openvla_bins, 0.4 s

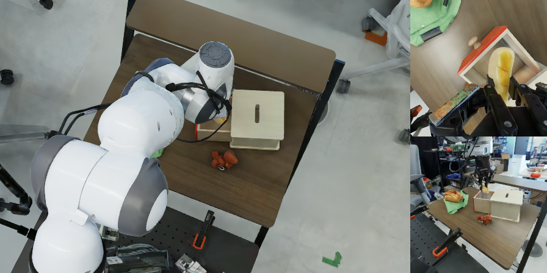R 22 -75 1359, -1 30 96, 73 -65 20, 26. Camera 1412, 0 -31 -95

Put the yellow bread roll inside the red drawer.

132 125 129 127 130 134 74
